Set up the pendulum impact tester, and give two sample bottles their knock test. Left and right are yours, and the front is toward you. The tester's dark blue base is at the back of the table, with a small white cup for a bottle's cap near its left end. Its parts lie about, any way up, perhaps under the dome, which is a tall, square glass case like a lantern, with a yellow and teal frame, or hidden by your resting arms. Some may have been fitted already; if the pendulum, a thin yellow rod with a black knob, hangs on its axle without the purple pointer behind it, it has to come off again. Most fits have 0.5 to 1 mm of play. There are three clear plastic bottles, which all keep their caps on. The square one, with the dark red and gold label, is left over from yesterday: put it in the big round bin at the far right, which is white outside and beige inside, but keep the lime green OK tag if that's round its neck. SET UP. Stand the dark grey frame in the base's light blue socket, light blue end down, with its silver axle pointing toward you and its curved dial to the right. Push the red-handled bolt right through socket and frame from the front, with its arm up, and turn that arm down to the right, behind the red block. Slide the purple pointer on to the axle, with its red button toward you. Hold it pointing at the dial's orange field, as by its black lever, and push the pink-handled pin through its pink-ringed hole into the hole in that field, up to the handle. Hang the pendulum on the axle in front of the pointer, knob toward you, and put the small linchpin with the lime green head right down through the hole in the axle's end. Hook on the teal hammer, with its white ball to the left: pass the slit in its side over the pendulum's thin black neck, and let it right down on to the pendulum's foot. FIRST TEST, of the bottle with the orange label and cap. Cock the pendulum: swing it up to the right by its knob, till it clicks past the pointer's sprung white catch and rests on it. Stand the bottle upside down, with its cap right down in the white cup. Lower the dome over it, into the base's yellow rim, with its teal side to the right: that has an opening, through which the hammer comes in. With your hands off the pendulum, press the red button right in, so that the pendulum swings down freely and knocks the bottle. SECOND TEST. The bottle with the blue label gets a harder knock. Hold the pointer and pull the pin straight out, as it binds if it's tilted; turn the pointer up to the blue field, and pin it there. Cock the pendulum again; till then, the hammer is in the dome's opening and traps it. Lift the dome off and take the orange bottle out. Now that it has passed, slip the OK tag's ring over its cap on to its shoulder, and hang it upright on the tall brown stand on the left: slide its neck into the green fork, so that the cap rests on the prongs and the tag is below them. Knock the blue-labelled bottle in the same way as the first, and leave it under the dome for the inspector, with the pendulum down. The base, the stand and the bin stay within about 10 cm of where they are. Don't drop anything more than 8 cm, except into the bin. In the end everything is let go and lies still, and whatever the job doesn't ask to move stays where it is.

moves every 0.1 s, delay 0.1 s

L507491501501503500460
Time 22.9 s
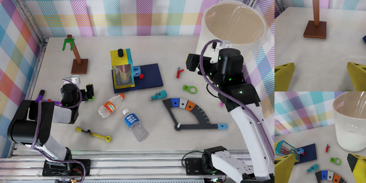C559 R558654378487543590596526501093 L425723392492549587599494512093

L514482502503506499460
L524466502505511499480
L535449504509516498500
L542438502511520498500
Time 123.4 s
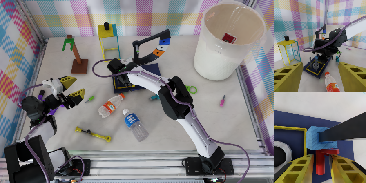C559 R497726405526575561590458513027 L442675364578494562562496421063

R504505492497500497500
R503504493498500498500
R502504495
R501503497
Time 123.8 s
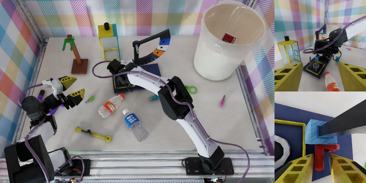C559 R498727403528576559589456514027 L442675364578494562562496421063

hold
hold
hold
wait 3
R499498501
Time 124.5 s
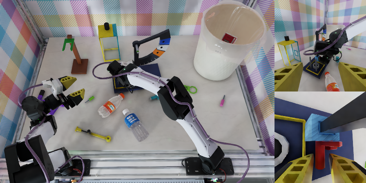C559 R498728402528576558589456514027 L442675364578494562562496421063

R499498501
R499499501
R500499501
R497492496
R495486490
R491476484
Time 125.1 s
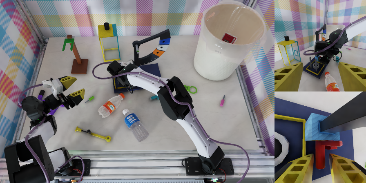C559 R498728402529576559589456514027 L442675364578494562562496421063

R489466478
R495458470503498508500
R504450465506498515500
R515457464509498521500
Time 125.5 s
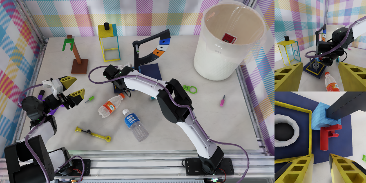C559 R499723391529576558588455516027 L442675364578494562562496421063

R513469472512497528500
R502485486510497525500
R493497493510496526500
R487501499511494529500
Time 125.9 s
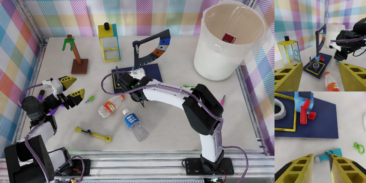C559 R508716381515574566594469513027 L442675364578494562562496421063

R485502503512493531500
R476493514514491533500
R460483533518490534500
R456480544519489533500
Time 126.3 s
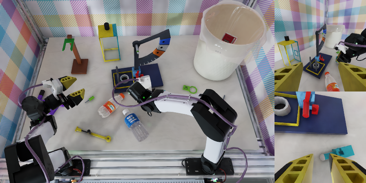C559 R508722379497570571598489515027 L442675364578494562562496421063

R455476547519489529500
R458481543517489523500
R464489535514489517500
R469490529512490513500
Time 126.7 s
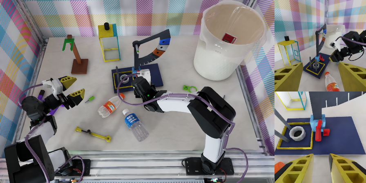C559 R499719390480557580598507519027 L442675364578494562562496421063

R474487524510491511500
R477485523510492510500
R478485522509493509500
R479486522509493508500
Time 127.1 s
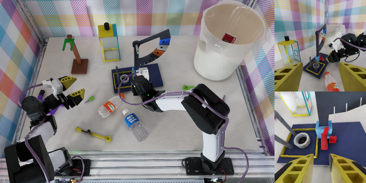C559 R496719394475551582597512522027 L442675364578494562562496421063

R479485521508493508500
R479484521509493508500
R480483521509493508500
R480484520508493507500
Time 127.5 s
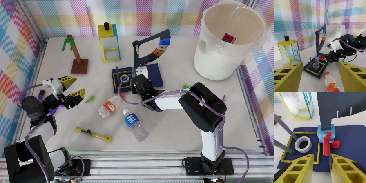C559 R495719397472548583596514524027 L442675364578494562562496421063

R482485517507494506500
R484485515507494506500
R485486512506494505500
R486487512506494505500
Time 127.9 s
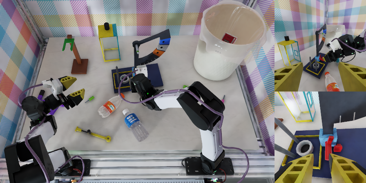C559 R494719398471546584596515525027 L442675364578494562562496421063

R487489511505495504500
R487489511505495504500
R489490509505496504500
R491490506504497503500
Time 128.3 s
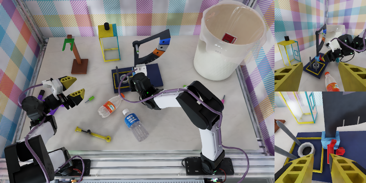C559 R492718400467543584595516528027 L442675364578494562562496421063

R494493504503498502500
R497495502
hold
hold
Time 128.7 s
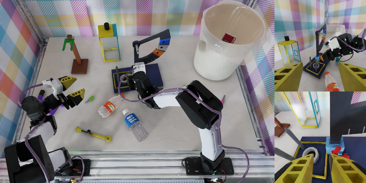C559 R490715401465540585594518531027 L442675364578494562562496421063

R501502500
R501502500
R501502500
R501502500
R501502500
R501502500
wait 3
R502502505499500500473
R503504510499500500473
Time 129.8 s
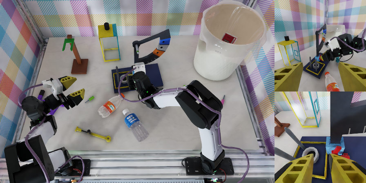C559 R490716402465540585594518531009 L442675364578494562562496421063

R503505514499500500492
R501506514
R499507512
R498506511
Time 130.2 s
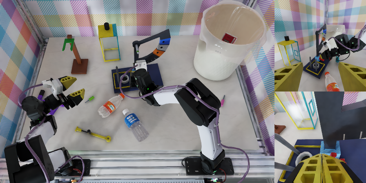C559 R492717407467541585594518528000 L442675364578494562562496421063

R503505509
R507503506
R511501504
R512501501
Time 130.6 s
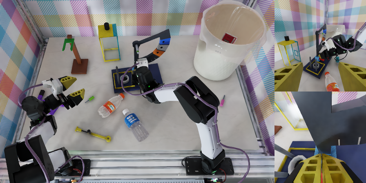C559 R494719411467541585594518528000 L442675364578494562562496421063

R514502499
R517503499
R520505499
R524507500
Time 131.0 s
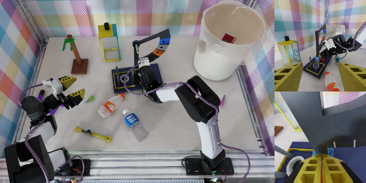C559 R494719411462539584592520532000 L442675364578494562562496421063

R526510501499502497500
R527513501499503496500
R528514501498504496500
R527517501497505495500
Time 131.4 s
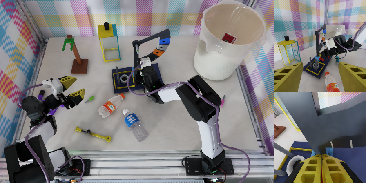C559 R495719411459537583591521536000 L442675364578494562562496421063

R526520501497506495500
R526523501497506495500
R526524501497506494500
R525524501496506494500
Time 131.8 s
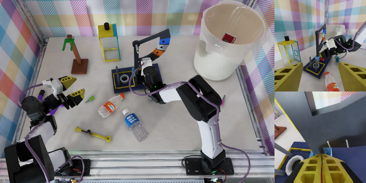C559 R496718411458536583590522536000 L442675364578494562562496421063

R524524500496506494500
R524524500496506494500
R524524500496506494500
R524524500495506494500
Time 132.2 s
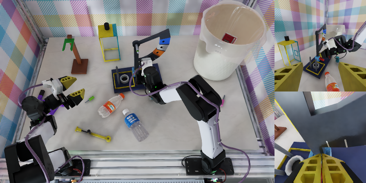C559 R497718411458535584591522537000 L442675364578494562562496421063

R522524500495506494500
R517523498494505494500
R504520492494501495500
R490506490497497498500
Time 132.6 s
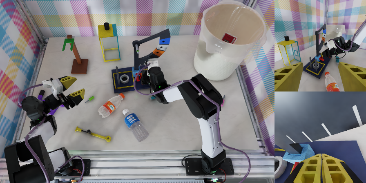C559 R506724414468539586595518527000 L442675364578494562562496421063

R487502491498496499500
R487501491498495499500
R487502492498495500500
R488501493498495500500
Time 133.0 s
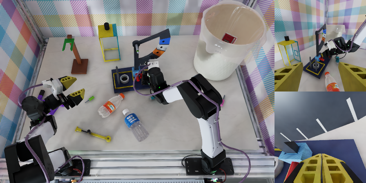C559 R507724414470539587595517525000 L442675364578494562562496421063

R488501493498495500500
R489500493498495500500
R489501493498495501500
R489501494498495501500
R491501494498495501500
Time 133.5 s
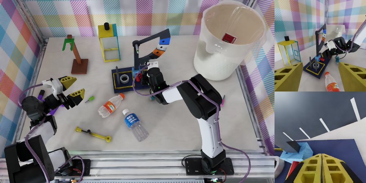C559 R506724414470539587595517526000 L442675364578494562562496421063

R492501495498496501500
R492501495498496501500
R493501496498496501500
R494501496498496500500
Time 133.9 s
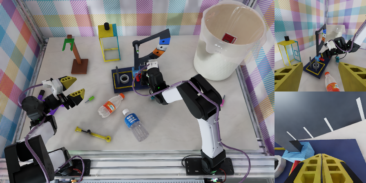C559 R505724413469539587595517526000 L442675364578494562562496421063

R495502497498497500500
R496502497499497500500
R497502498
R498502498
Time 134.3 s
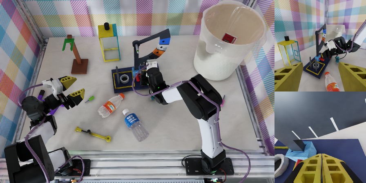C559 R504724413467539586594518528000 L442675364578494562562496421063

R499502499
R499502499
R499502499
R499502499
R499502499
R499502499
R499502499
R499502499
R499502499
R501494495
R502486492
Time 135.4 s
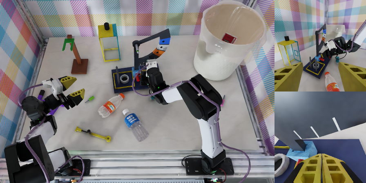C559 R504723413466540585594518529000 L442675364578494562562496421063

R505478480
R511471472
R515472478503504501500
R516463497508508505500
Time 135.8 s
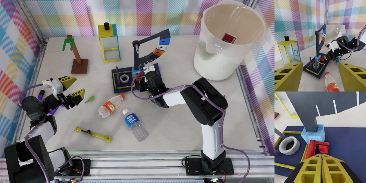C559 R502727397462553576592515536000 L442675364578494562562496421063

R515453514513510508500
R515451518515511509500
R514450518515511510500
R513450518516511510500
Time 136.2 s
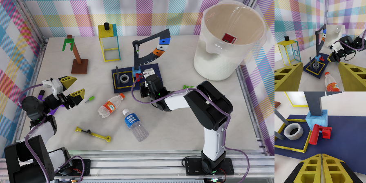C559 R503726394462555574592514537000 L442675364578494562562496421063

R513450519516512510500
R512451522516512510500
R512452525516512510500
R513452527516513510500
